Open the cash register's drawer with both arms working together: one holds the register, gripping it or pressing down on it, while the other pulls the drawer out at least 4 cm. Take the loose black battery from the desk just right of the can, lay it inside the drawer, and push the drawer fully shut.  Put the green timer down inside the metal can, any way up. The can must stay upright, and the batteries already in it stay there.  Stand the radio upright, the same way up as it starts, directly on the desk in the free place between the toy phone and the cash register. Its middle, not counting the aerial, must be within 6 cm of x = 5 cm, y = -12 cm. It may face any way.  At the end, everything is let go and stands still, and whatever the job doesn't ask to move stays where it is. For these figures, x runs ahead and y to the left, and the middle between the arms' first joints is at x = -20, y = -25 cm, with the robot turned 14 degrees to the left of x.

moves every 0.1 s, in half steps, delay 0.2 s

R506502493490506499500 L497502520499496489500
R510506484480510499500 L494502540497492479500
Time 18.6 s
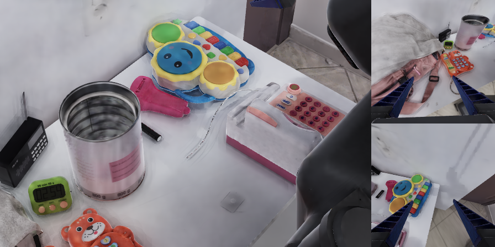C550 R534678492425556535542500591103e626681451 L448679321458555572588505547103e537641249

R517508475466518497500 L490504568491486463500
R525510467453526496500e516458525 L487506588488478451500
R528508466450530495500e526448527 L490508603484474450491
R530516466451532491500 L487508604482470452491
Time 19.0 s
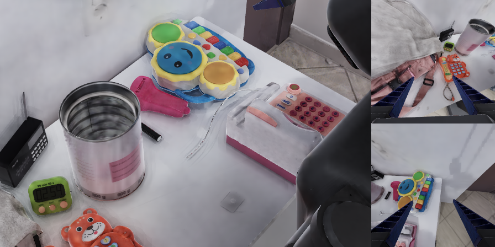C550 R537680487429564530552518583103e625679453 L446680332465566566581487557103e524629251

R528516464451534489500 L485506612479464453476
R529512462453534490500e514458518 L486506616478462457480
R529512462454536488500e527450515 L485506618478458459471e351512635
R532518465454540486500 L484504616477458463480
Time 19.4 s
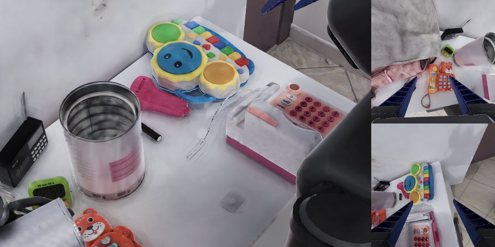C550 R543683479440577520572542556103e627671457 L444682354478584549556470577081e494615267

R531516463457540484500 L483502611475456469476
R529514462459540483500e518456509 L484506609473454470485
R529514462461542482500e527444509 L487510604471454478493
R532518463462544478500 L491514599467454483500
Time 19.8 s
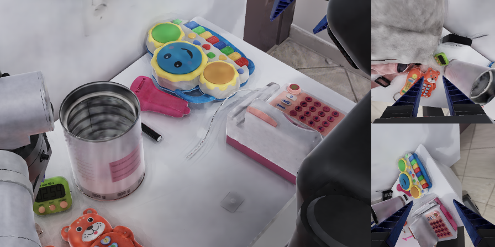C550 R549685470452588507587546515103e630664460 L442684377491596526519476595047e470618299

R531516463462544478500 L493524573471462490500e514504659
R528514464465544476500e518452503 L492532546476466496500e526508621
R528512464469542475500e524440502 L490532514482474499500
R531516467472542474500 L497528505488484499500
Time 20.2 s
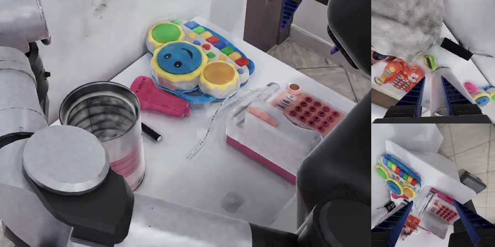C550 R556688462467594494591531473103e633656461 L441689395498600502488498599043e467620334

R524514471476536479500 L495516497494492500500
R521510476482528483500e515452498 L498506499
R515508481487520486500e518442496
R513508491493514488500
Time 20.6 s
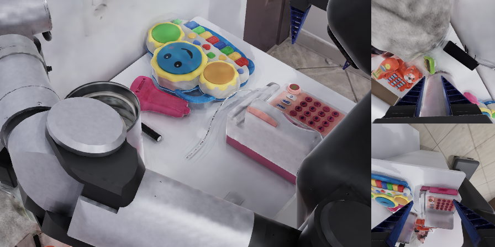C550 R561690455479596483582508444103e636647461 L441693397498600494478505597043e470623344

R508504494495506495500
Re502488499
Re502490499
hold
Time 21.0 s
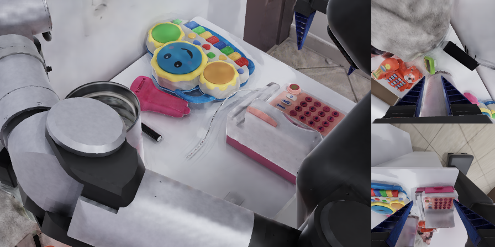C550 R563691453483596480577500437103e638640461 L441693397498600494478505597043e470623344

hold
hold
L501518496
L502536494498498499500
L503550490
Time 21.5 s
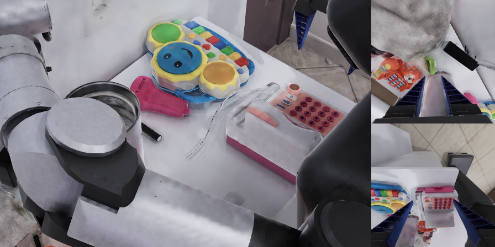C550 R563691453483596480577500437103e638639461 L441694397498600495477505597043e469623344

L502554492498498499500
L504544493
L502534494
L501526498
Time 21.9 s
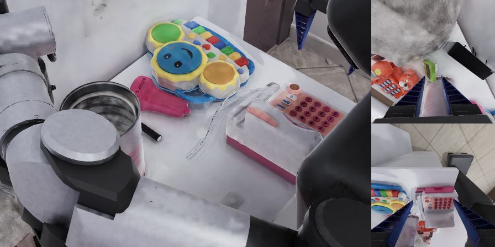C550 R563691453483596480577500437103e638639461 L441703396498600494476506597043e468626343

L501522496
L502512499499500498460
L502506501499500498460
L502502501500500500472
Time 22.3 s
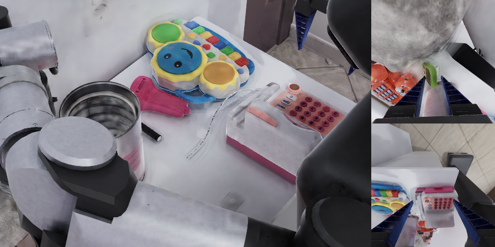C550 R563691453483596480577500437103e638639461 L440708395498600493476506597036e468628342

L502502499500500500475
L502502499500502500475
L502502501500502500475
hold
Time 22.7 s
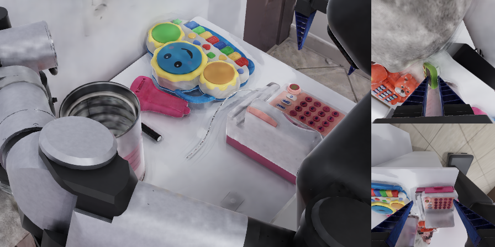C550 R563691453483596480577500437103e638639461 L440708395498600493475506597026e468629342

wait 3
L502476501
L501450502
L497412503504500501490
L491390502505500503490
L484372500511500505490
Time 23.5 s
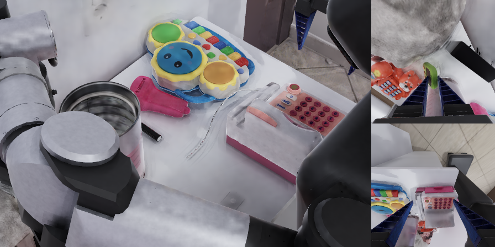C550 R563691453483596480577500437103e638639461 L441702395498600493476507597026e468626342

L482364499515500506490
L504366516514498508490
L532374537515496506490e534432505
L568416555514500504490e531442500
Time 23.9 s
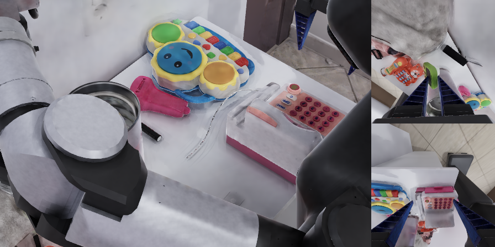C550 R563691453483596480577500437103e638639461 L439676395495600499476499597026e471615340

L588456560511498505490
L592486553508504502490
L580494544508506502490
L558500532
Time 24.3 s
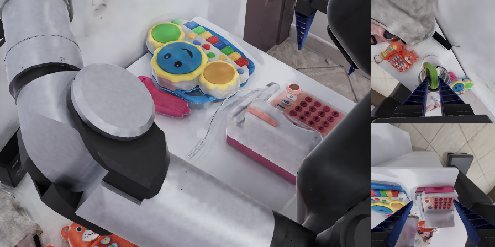C550 R563691453483596480577500437103e638639461 L455661407492599509474489596026e476605340

L542500521
L520498511e510486503
L507496506e509488498
L498496499
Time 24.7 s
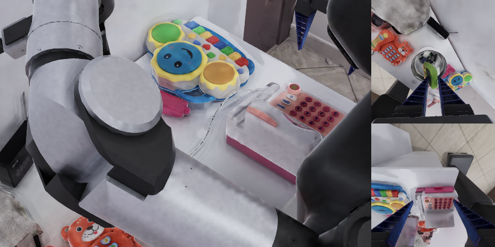C550 R563691453483596480577500437103e638639461 L464662411492599511476488596026e477603341

L499498502
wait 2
L499512498491500494490
L499528496483500487490
L495558495485498488490
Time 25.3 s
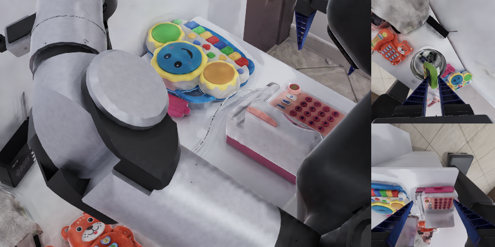C550 R563691453483596480577500437103e638639461 L464662412493599510476489597026e478603342

L495574497489496493490
L497584495493498496490
L501588496
L501586496
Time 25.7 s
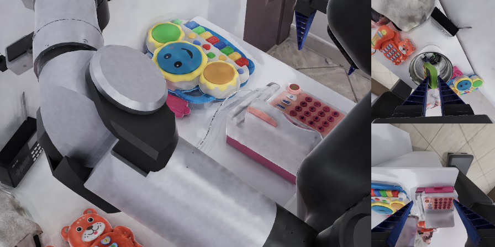C550 R563691453483596480577500437103e638639461 L464674411500600501475499597026e478609348

L501580496
L501562496
L500548494
L499534498
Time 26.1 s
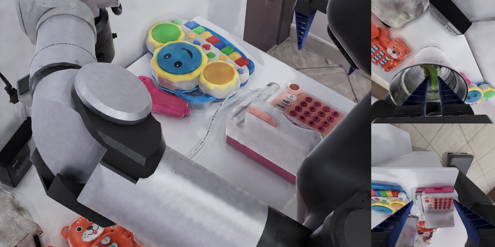C550 R563691453483596480577500437103e638639461 L464690411500600500475500597026e474614348

L499528496
L501516498500500500514
L501506498500500500509
L500502500500500500506
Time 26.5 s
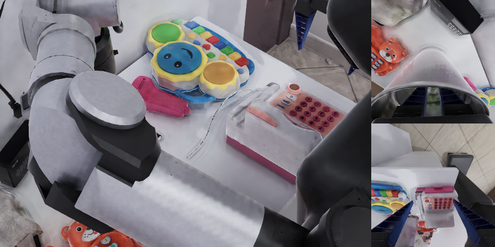C550 R563691453483596480577500437103e638639461 L464697411500600500475500597026e473617348

L499502498
hold
hold
hold
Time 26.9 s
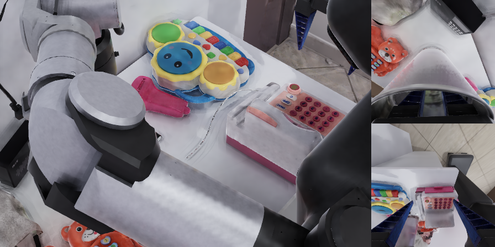C550 R563691453483596480577500437103e638639461 L464697411500600500475500597034e473617347

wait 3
L500476500
L500454500
L499430504
L499420504
L498416506
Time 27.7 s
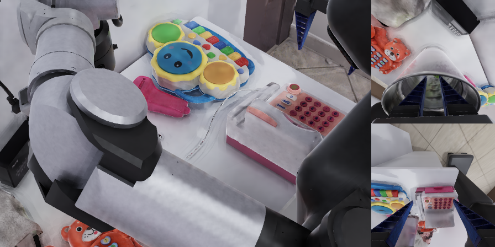C550 R563691453483596480577500437103e638639461 L464692410500600499475501597034e474615347

L501420504
L511426505508508494500
L521430506515516490500
L564454509527526484500
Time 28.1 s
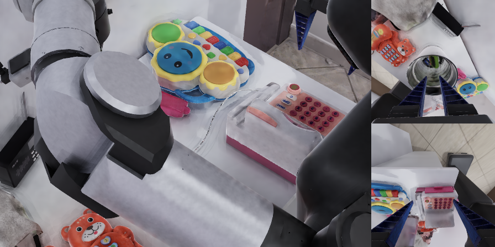C550 R563691453483596480577500437103e638639461 L464676410501600500477500597034e476610347

L609476510535536478500
L631498505535540478488
L631508505534536482488
L635514505535536484483e486504443
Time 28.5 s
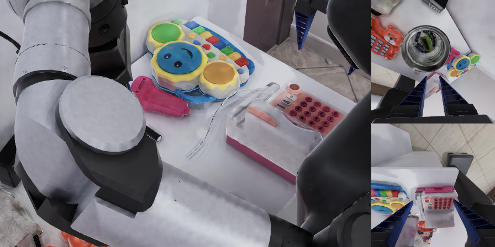C550 R563691453483596480577500437103e638639461 L480667413516597520495481598031e473607336

L633516504537534485488e490506452
L630522501536532489483
L632522502538530489488
L630522501540528490500
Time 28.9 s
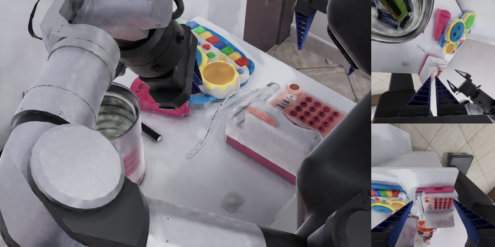C550 R563691453483596480577500437103e638639461 L507670415534585540515454587007e470609324

L624524500539528492500
L598530497536524495500
L575534497532520496500
L543532495522514495500
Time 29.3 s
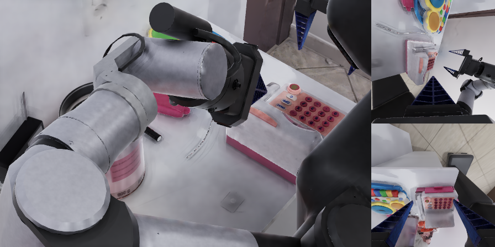C550 R563691453483596480577500437103e638639461 L532674417548568556527428564000e467614321

L520530495514508495500
L504518499507502498500
L503506497
hold
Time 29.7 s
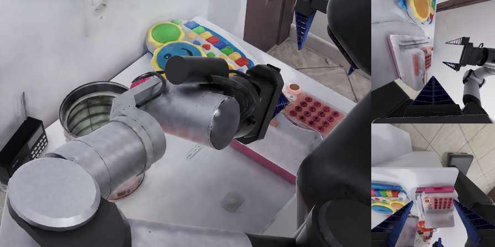C550 R563691453483596480577500437103e638639461 L540679417554558561530419550000e466619322

hold
hold
R501518490500500500484 L501514502
R503536480500500500484 L499528504
R506548470500498500471 L499530502
